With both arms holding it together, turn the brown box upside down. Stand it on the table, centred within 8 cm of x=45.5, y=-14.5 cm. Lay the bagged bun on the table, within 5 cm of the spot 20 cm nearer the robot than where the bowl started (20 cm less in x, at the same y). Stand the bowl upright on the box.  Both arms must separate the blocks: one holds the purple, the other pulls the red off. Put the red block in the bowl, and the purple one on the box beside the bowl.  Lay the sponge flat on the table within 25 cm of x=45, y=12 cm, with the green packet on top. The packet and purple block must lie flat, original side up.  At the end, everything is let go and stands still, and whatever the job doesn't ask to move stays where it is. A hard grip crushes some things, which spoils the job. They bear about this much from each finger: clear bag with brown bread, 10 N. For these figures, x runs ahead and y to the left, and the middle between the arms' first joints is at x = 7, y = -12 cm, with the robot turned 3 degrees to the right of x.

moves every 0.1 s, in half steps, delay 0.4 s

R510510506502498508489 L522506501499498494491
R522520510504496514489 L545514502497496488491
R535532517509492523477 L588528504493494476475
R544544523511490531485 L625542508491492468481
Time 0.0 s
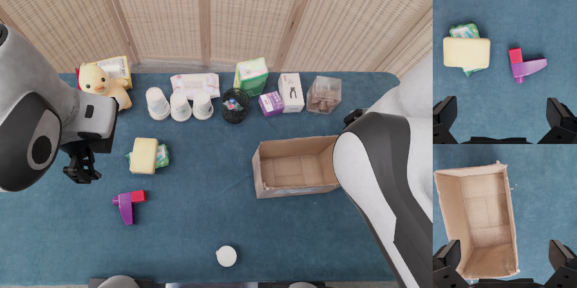C568 R567634294500600500494500400085e558551176 L440638300501600497497497400085e433550184

R555560526514488540465 L652558511488488463463
R561570529516486546474 L667568511486488460472
R567576535518484550461 L671572511485486458461
R569580539519482552471 L671572511483486459470
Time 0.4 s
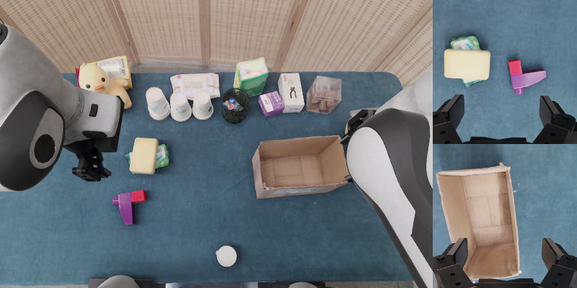C568 R570635295494600502495501400067e559550177 L446638300509600497498497400067e433550185

R572580544519482552464 L668570510483484459464
R575578549518482550474 L669570512483486459473
R577572552516484544483 L668570513485488458482
R578570550514484540493 L667570516486490457492
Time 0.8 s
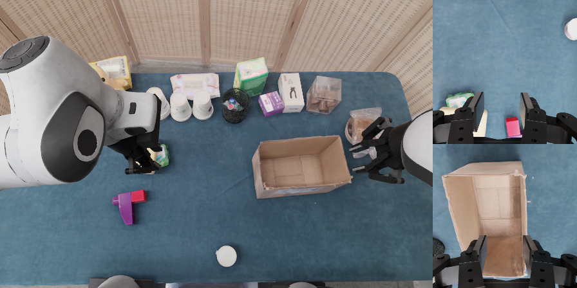C568 R580643298471595508500509400031e565548184 L471645301531595493501492400031e430546194

R566560542510484533500 L656566520487492461500
R560554539507484528500 L644562525489492465500
R550546533506484522500 L612552525491494473500
R540540530506486518499 L586544524495496480499
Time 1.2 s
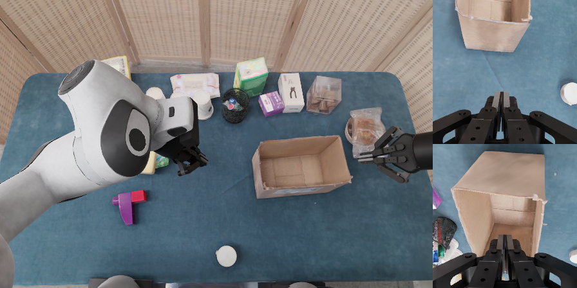C568 R590653302445582516502521402001e573545200 L497653301553584489506483402001e431543209

R528530523502488511499 L552532521498498489499
R518520515500492504499 L529522518
R511510507499494503499 L515514514
R505502504 L511510510
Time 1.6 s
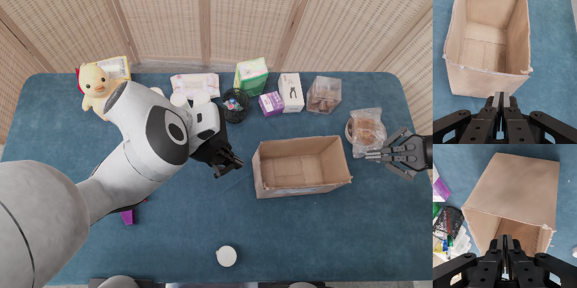C568 R598659306432571517503527404001e574544223 L517660302568572487507476403001e438542223

L509508507
L509510507
L507510505
L506510503
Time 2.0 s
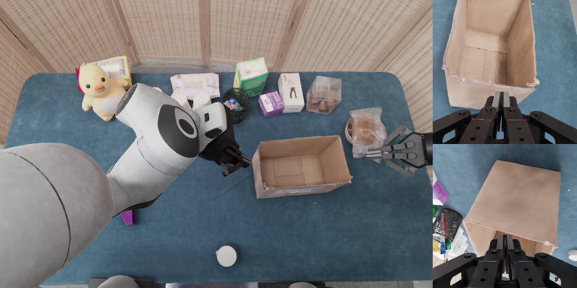C568 R601663308430570514506526404001e573547235 L521662304570570487507475404001e441543229

R502504499 L504506502
hold
hold
hold
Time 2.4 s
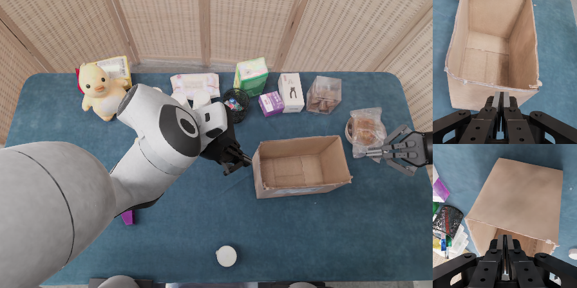C568 R600662309429569514507527404001e573547236 L521662304571570487507475403001e441543229

hold
hold
hold
hold
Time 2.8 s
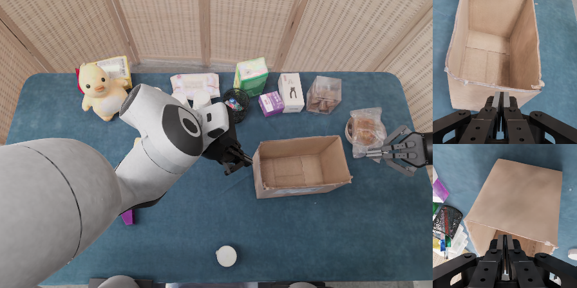C568 R601663308429569514507527404001e573547237 L522663305570570487507475403001e442543230

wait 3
R498518501 L498520497
R497540502 L500540496
R494580501500498500499 L500580496500498500499
R491616501 L500616493
R490642499497496499499 L502640492498498504499
R492656498496494498499 L504650491
R488632495497496495499 L517624497
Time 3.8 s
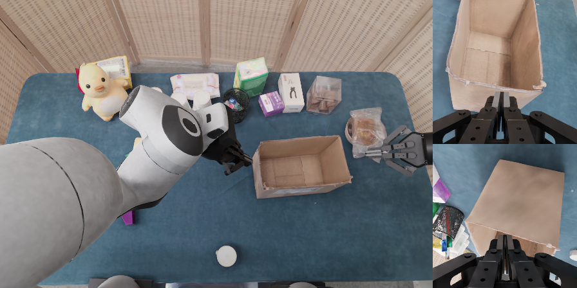C568 R601664309429568515506528404001e573548240 L522665305571569488507476403001e443544232

R485602497496496493499 L532594507
R479562500498498492499 L543556514
R475532505500498493499 L550530517
R475514505502500492499 L546514515
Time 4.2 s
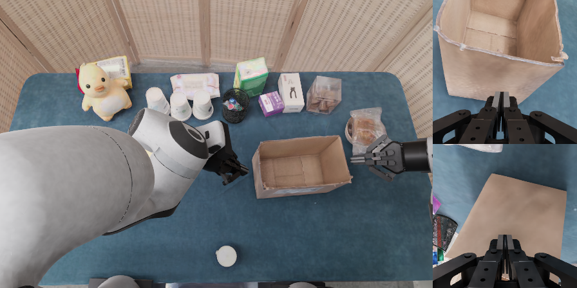C568 R598681309426566515507529404001e573554252 L521682303571569489509475404001e450547242

R474506499502500492499 L542508512
R479504496500502493499 L528508509
R484502496500502493499 L516508507
R486500496501502495499 L510508506
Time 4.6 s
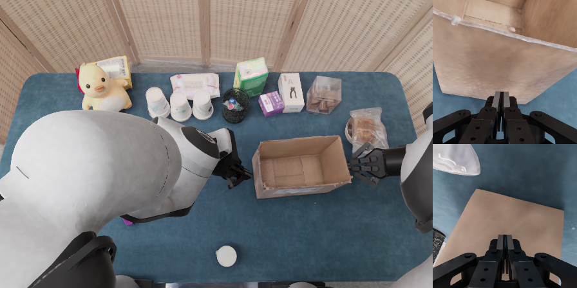C568 R594691309426566512509527404001e572559260 L526691303571570488509475404001e456551250

R486500496501502495499 L509508504
R486500496501502495499 L509508504
R486500496501500495499 L509508504
R486500496 L509506504
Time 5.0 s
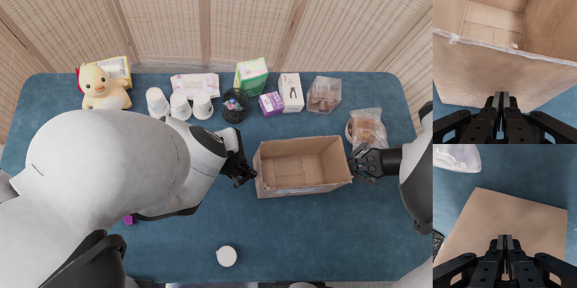C568 R593691309427567512509527404001e572559260 L529691304570570489508476403001e457552251

R486500496 L509504504
R488500495 L511504503
R488500495 L511502503
R488500495 L511500503
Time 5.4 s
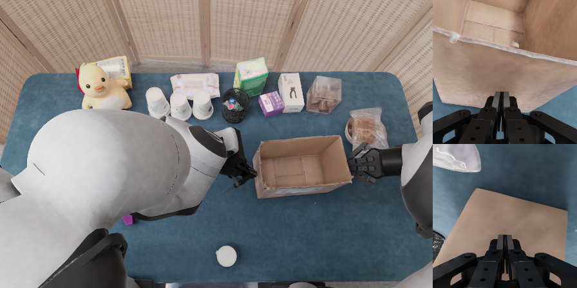C568 R593691309428568513509528404001e571558259 L529691304570570489509476403001e457552251

R488500495 L511500503
R488500495 L511500503
R488500495 L511500503
R488500495 L511500503
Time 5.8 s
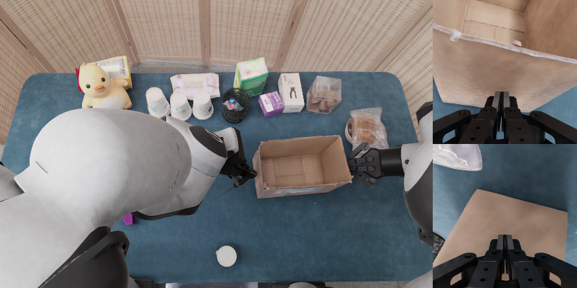C568 R593691309429569514509528404001e571557258 L529692304570570489509476403001e458553251

R488500495 L511500503
R488500495 L511500503
R486498496 L513498502
R484496496 L514498504
R482490497497498502499 L515490503499498498499
R479482496 L518484503496498498499
R476468495488498503499 L516470504489498497499
R474456495480500505499 L515454505484498496499
R471444494466498506499 L512438509471500494499
R469436495456498505499 L511420510461502488499
R463430496443498510499 L504408514447500480499
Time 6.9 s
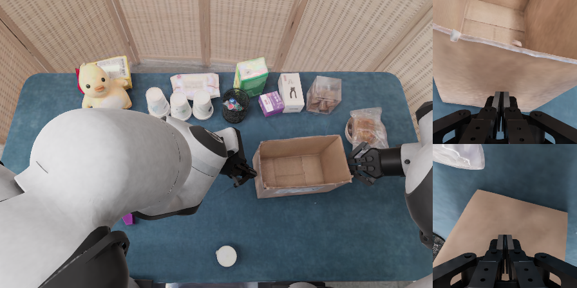C568 R592691309430570514509528405001e571556257 L529692304570570489509475404001e457553251

R457426497432498514499 L497402515437496476499
R451430496420500521499 L492402514428492472499
R450436494411502526499 L490408515425490470499
R448448494405504532499 L487418514421486468499
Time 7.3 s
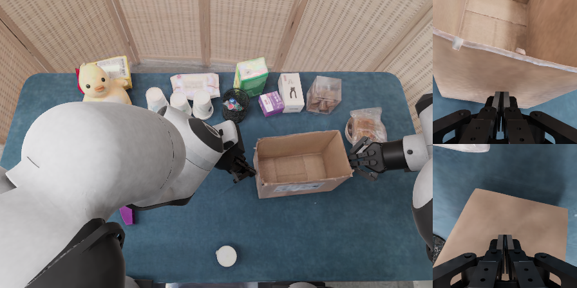C568 R591685310431572507507517402001e569554253 L528689305570568480510463408001e456553253

R445460493402506534499 L487428514418482467499
R442474492400512540499 L483438515416476468499
R440482493401518544499 L483444515416470468499
R437488500403530548499 L482452517415462469499
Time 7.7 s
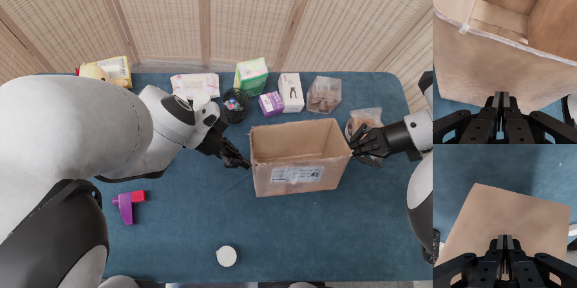C568 R586673312425565489503486401001e569555255 L523678307580550465508434425001e451554257

R434492506405538548499 L481458516416458471499
R431496508407546547499 L478462510415452478499
R426494508409550546499 L478464501415450482499
R425492507410556544499 L475462494415448489499
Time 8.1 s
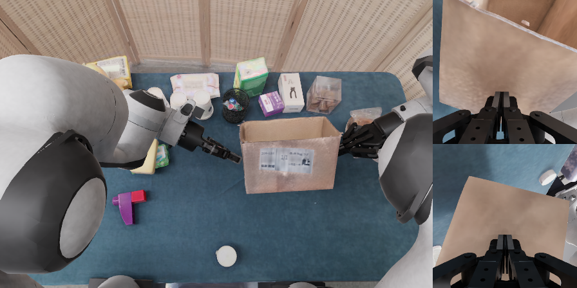C568 R579668312414544473499446416001e570563266 L516673310590524464506410457001e447558266

R424490505412560540499 L471458487415448494499
R427486501414562534499 L467452480418448502499
R429482497415564529499 L464448475419448508499
R429478493416564519499 L462442474420452517499
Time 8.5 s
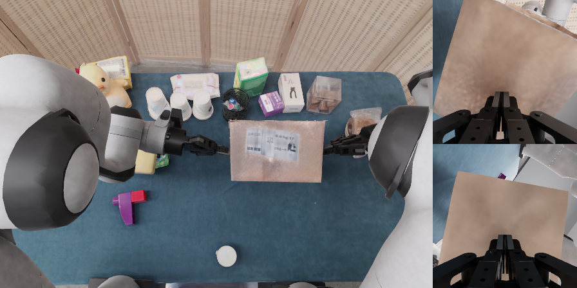C568 R571669313403516485495416446001e573571273 L508673316599505485505400498001e442562271

R426474492416564510499 L459438469419454524499
R424470493418562502499 L458440464419458529499
R427464494417560497499 L460442459420462530499
R434462494420554494499 L465450456421468532499
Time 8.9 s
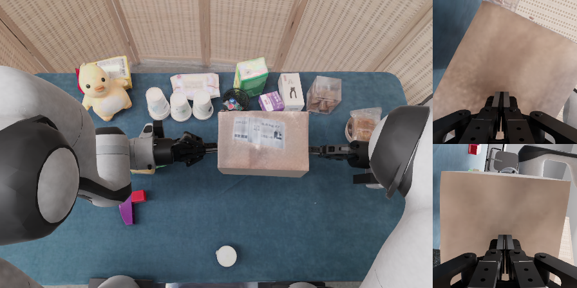C568 R563670314401501515497401486001e573570272 L500675319599508513503408539001e439557265

R437458495422552493499 L468460454421474532499
R442464499423546492499 L475476454421482532499
R444468503426540492499 L479490457420488530499
R448482507428530491499 L485508462421494528499
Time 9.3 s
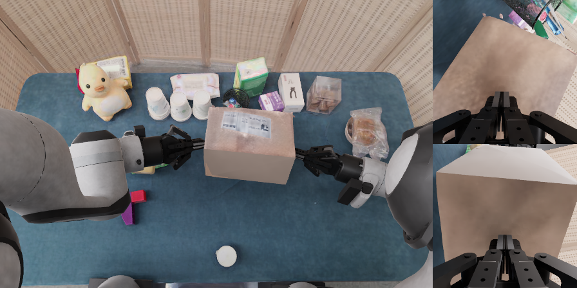C568 R554673313411518541495405530001e567556255 L491672321590534528503432573001e437547245

R454496513428524491499 L489524469421496523499
R459516517431516494499 L495540475423500519499
R462532518434508494499 L500554479426502513499
R468542521443502498499 L505562481434504506499
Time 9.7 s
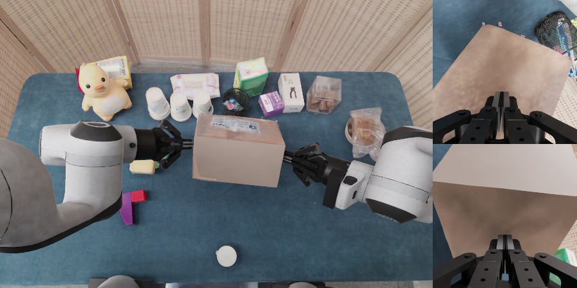C568 R547673311425545548498426567001e569544227 L483670319577560520502466594001e436543231

R473550525451498499499 L509566481440504500499
R478554529461496500499 L511560480452504498499
R480554530469496502499 L511552480463504496499
R482544529479494503499 L510538478474504495499
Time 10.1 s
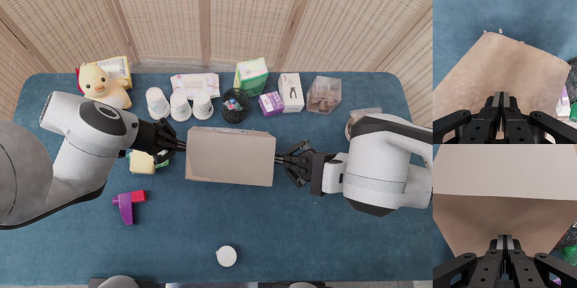C568 R543677310432563537504452588001e569543220 L479675318569572501500499600001e437544237

R483538526485494506499 L508530474481506495499
R500500500500500500499 L500500500500500500499
R500500500500500500499 L500500500
R500494504 L501494497
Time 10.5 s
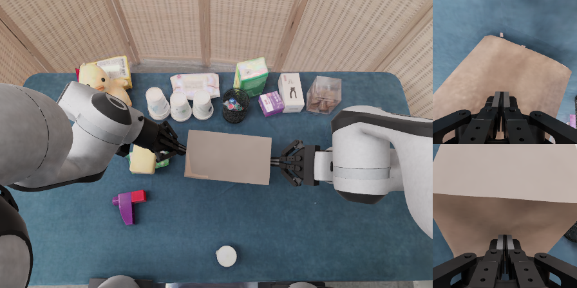C568 R542684310434570528505467594001e564544229 L478685319568572488499517599001e438549250

R504492511 L500494493
R508488521 L503496489
R508488525 L502496487
R508488525 L502496487
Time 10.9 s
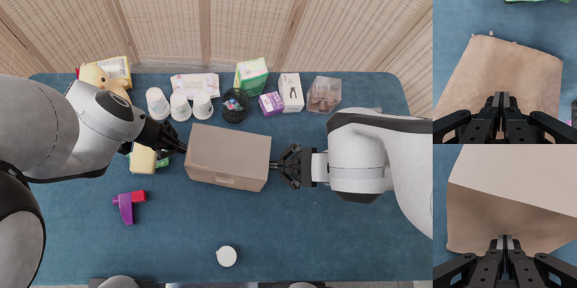C568 R542687308434571525504470595001e563545232 L478687321568572488499518598001e439550253

R508488525 L502496487
R508490525 L502496487
R509492523 L502496487
R506496515 L502496487
R505500509 L502496487
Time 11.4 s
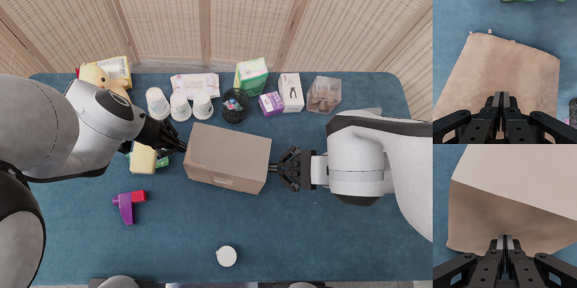C568 R541687307434571525504470595001e563544231 L478687322568572488499517598001e439550253

R503502501 L501494490
R502504499 L500494493
R501504497 L500492496
R501504497 L501492497
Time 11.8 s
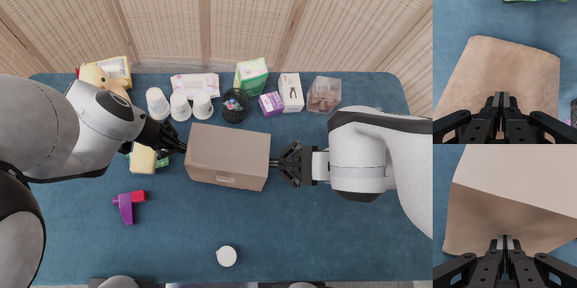C568 R542685310435571526504468595001e563544230 L478687321568572488499518598001e439550253

R501504497 L500492500
R499504498 L500494500
hold
hold
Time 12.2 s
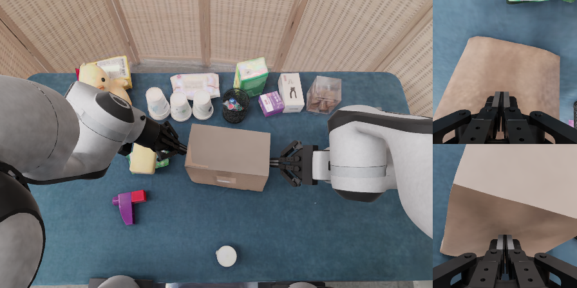C568 R542685310435571527504468595001e563544231 L478687320568572487499518598001e439550253

hold
hold
hold
hold
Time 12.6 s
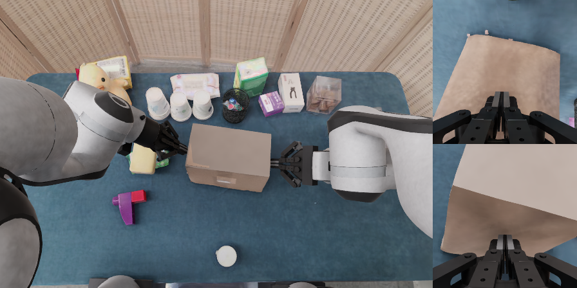C568 R543686310435571526504469595001e563544231 L479686320568572488500517598001e439550252

hold
hold
hold
hold
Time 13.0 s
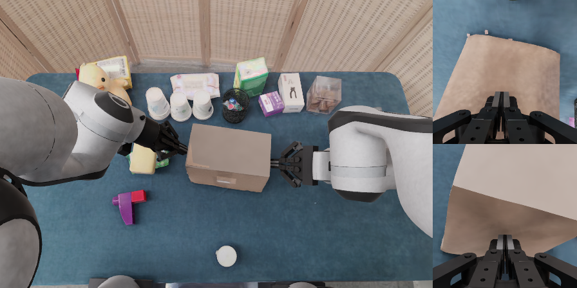C568 R543686310435571526504469595001e563545231 L479686320568572488500517598001e439550252

R520496498 L483498503
R539490496 L470494504499502503499
R576480495509496495514 L456486505504514507517
R607472493516494491507 L444478507511528515517
R639458493527490487517 L439468510519546521540
R654446491536486486509 L438462513525558527535
R662440488541484483519 L441458514531572533540
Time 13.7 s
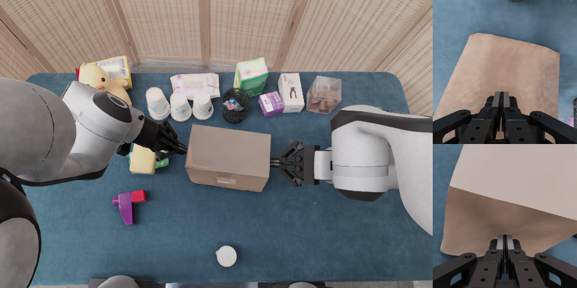C568 R544685310434570526504469595003e564544231 L478686320568572487500518598002e438549252

R664440487543482482510 L441456514535580535540
R664448487544482481509 L443458513537586536540
R664460487543480479500 L447460512539590535538
R669478487541480479508 L445470513536594530530
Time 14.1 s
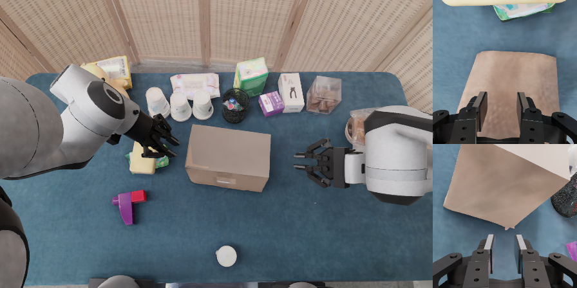C568 R563681310437571531497458591021e569544227 L470682320557579480520510597034e437548248

R670494486538478478508 L445478516536596525521
R675516486535478477513 L442490520533598520512
R677534487531478475508 L442500520531600517500
R678548491531480475509 L444506519526594513500
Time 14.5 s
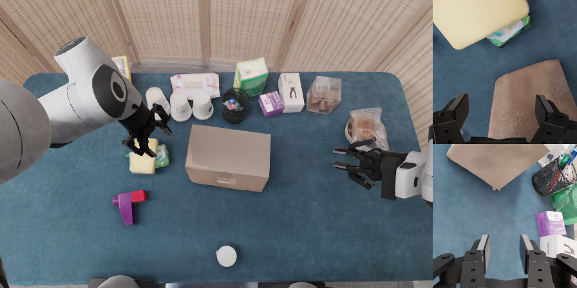C568 R587673310440568543487439578031e573544221 L462676321533591475558501582068e437546242

R677558494530480476500 L449510516522590510500
R665560494526482478500 L455510515518580508500
R652560495523484480500 L460508514517570506500
R619550498516486484500 L466506513515554505500
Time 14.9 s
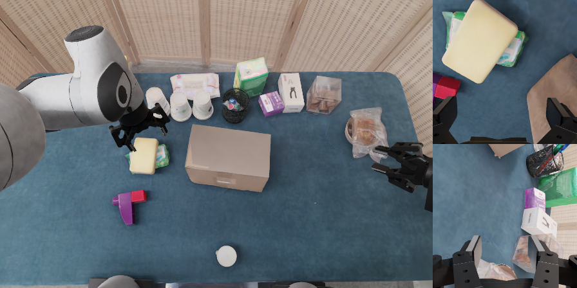C568 R612670308442562552476425561047e576547231 L455674322514596477589498545085e437545239

R591540500513488486500 L470504513513544506500
R555526503507492491500 L475500512512528505500
R533516504503494494500 L479498512509518504500
R517508502501498495500 L481498511509512504500
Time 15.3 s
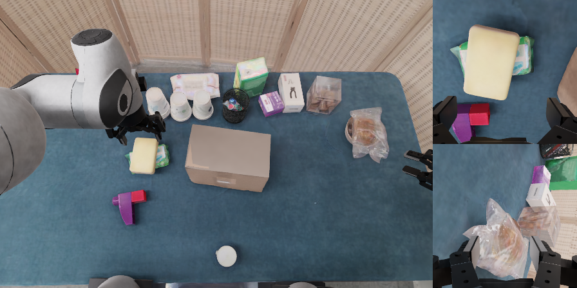C568 R634675307443559558465419547050e584556250 L450675323504598481600498509085e437545238

R513504499 L481498511507508505500
R512502497 L484498512507506505500
R512502497 L484498512506506503500
R511502496 L487498510506504503500
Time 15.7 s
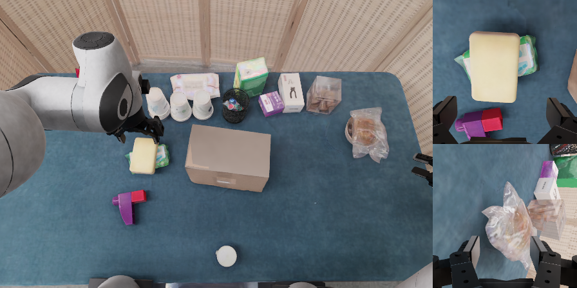C568 R642679307443558558461419543050e590562257 L448676323501598482600498496085e437545238

R510502497 L490500506
R507504496 L494500501
R506504499
R504504500
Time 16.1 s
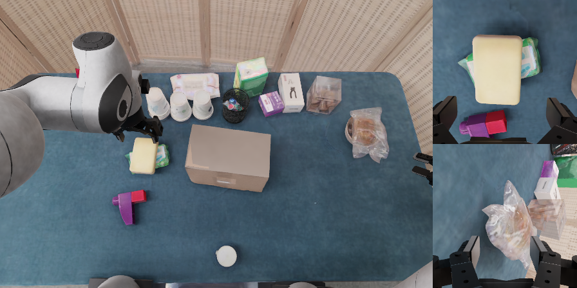C568 R642679307443558558460419542050e590562257 L447676324500599484600499494085e437544237

R503504501
hold
hold
hold
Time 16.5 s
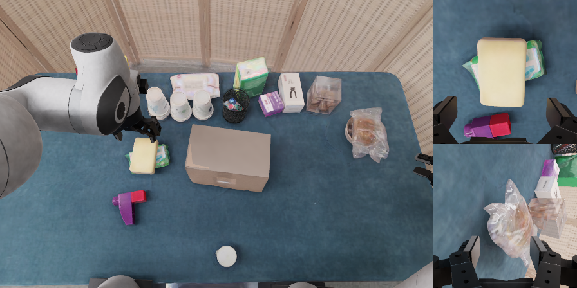C568 R643679307443558558459419542050e590562257 L446676325499599486600500493085e437544237

hold
hold
R487512501506512503500 L500522500
R477524500514524508500 L500542500
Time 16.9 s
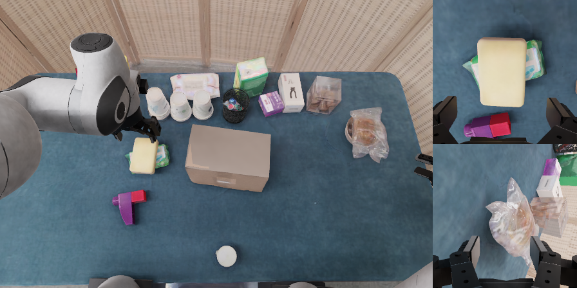C568 R644679307444559558459419542050e590563257 L446676325499599486600500493085e437544237

R463538496521538513500 L499570498
R452548489526548517500 L496594498500498500500
R449552484529554518500 L497596499
R448548482531556517500 L497592499
R450544497531554517500 L500580500
R447538512531552517500 L501570502
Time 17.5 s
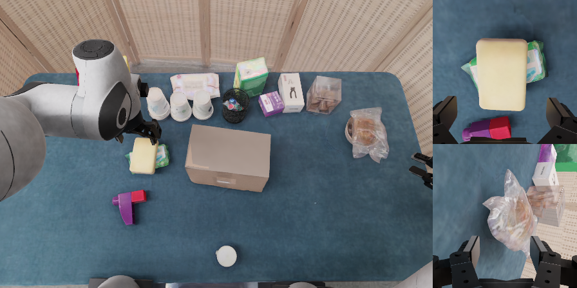C568 R642683309450553569467415541050e591563257 L446680324499599487600500493085e437545239

R452524544524536514500 L501564502
R459514568518520508500 L503562501
R469502581512508505500 L503556501
R478496585509502504500 L504552502
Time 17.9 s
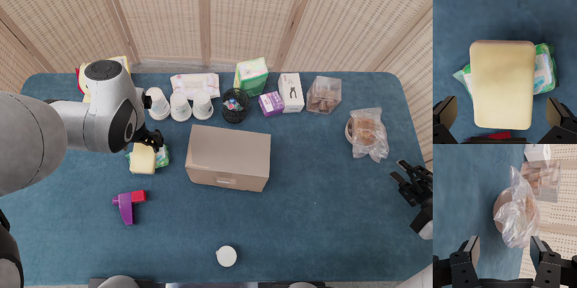C568 R635692307470539587485408536050e593565258 L445692323498599488600501493085e438547247

R486496571 L505538504
R490498559 L505526504
R495498540 L506518506
R498498524 L507512508
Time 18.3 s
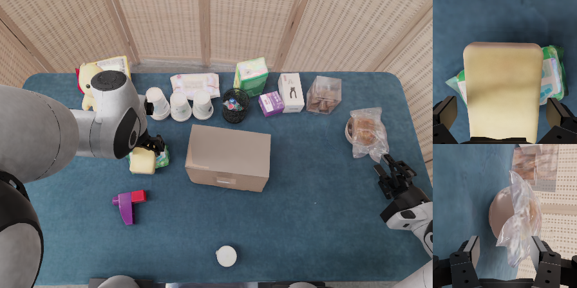C568 R629697316480531593493405530050e593567261 L445699322498599488600501493085e439550252

R500492512505500504486 L507512508498498497460
R501488506507500505486 L507512508498498497460
R500480504514500508478 L506512506498498497464
R501470506521500508487 L504510507499498498473
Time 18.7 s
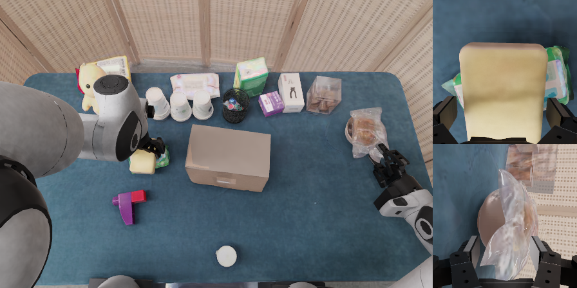C568 R627697323480530593492405529050e592568263 L445701322498599487600502493085e440551254

R503458505528500509475 L504508507499498498482
R502450503534500510483 L503506505500500500484
R502438503538500510487 L505492504500500500484
R502428503538500510493 L504474502500500500484
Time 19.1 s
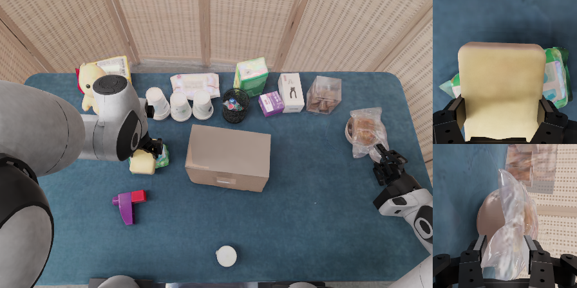C568 R627697324479528594493404527031e592569263 L445702322499599487600500494062e440551255

R501418502537498508500 L503450501
R499408503537498508500 L501428497
R496404500530496508500 L498422492
R493404500524496505500 L497420488
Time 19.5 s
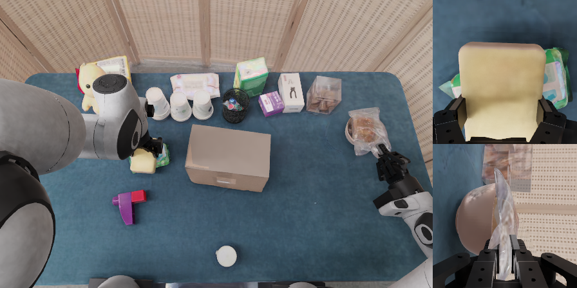C568 R627691324479515597497401514010e595570263 L445702323499599487600500494061e440551255

R490412499516496504500 L495438484
R486418496512496505500 L493454481
R483432491510496506500 L492468479
R484448489507496508500 L491476477
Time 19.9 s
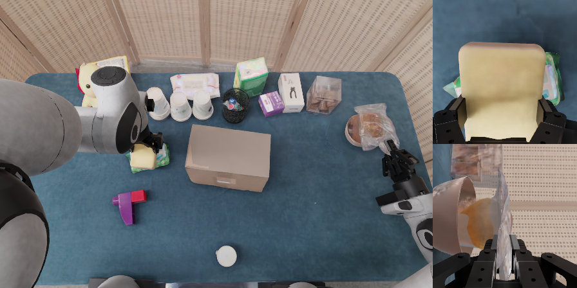C568 R629683324480501598499400501010e598570261 L446697325500599487600499494061e439550253

R486460487504496507500 L491478477
R488466488504494507500 L491478477
R488468488504494507500 L493478481
R489468490504494507500 L494482485
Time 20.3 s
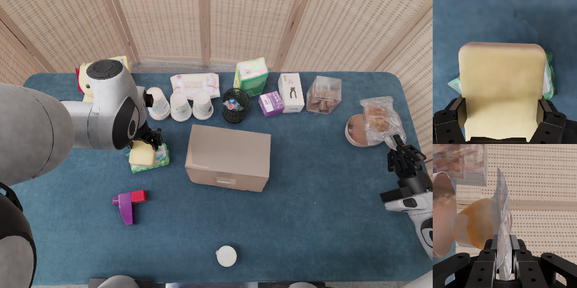C568 R629676326480497598498400497010e597567258 L447693325500599488600499494061e439548249

R492470491504496507500 L494488490
R494476494505498504500 L494496494
R496484498 L496502498
R496494500 L498504501
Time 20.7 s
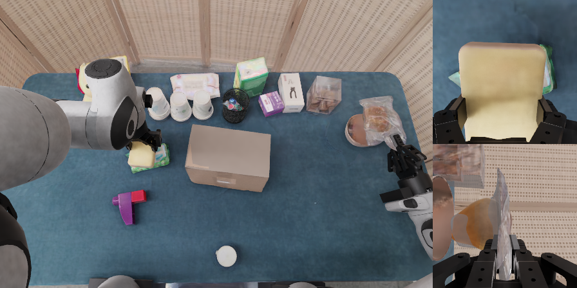C568 R628675325479497598499400497010e596566257 L446691324500599487600499494061e439548248

R497500502 L500506504
R497504502 L503504505
R499506503 L503504505
R501506502 L503504505
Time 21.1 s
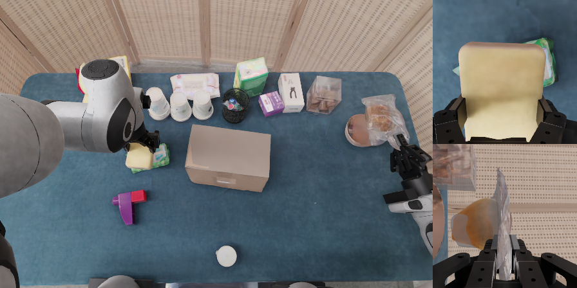C568 R628671324478495598501400495010e596564255 L445690322500599487600500494061e438547245

R503506501 L503504505
R503506501 L503504505
R503506501 L503504505
R503506501 L503504505
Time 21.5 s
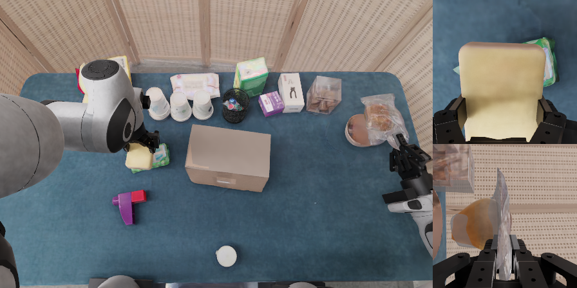C568 R627671324478495597501400495010e596564255 L445690322499599487600500494061e438547245

R503504501 L503504505
R503504501 L501504506
R504502502 L500502504
R502502503
R502500503
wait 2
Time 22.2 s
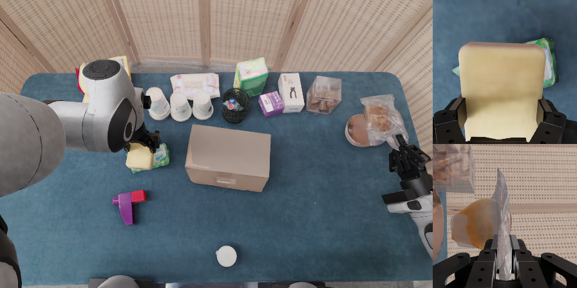C568 R627672324478495597502400495010e596564255 L446690322499599487600500494061e438547245

hold
hold
hold
R501502481 L479502496500504500490
